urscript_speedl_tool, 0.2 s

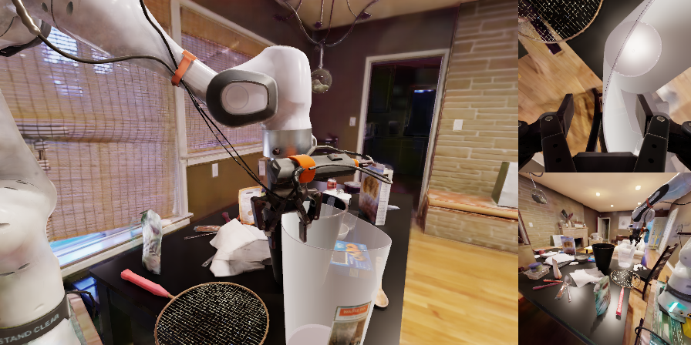R 60 234 460, 5 100 1, 95 -5 31, 63. Camera 532, 0 21 98, 100 -1 0

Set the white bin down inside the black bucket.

speedl(in_tool([-0.001, 0.001, 0.024, 0.00, 0.00, 0.00]), a=5)
rq_move(75)
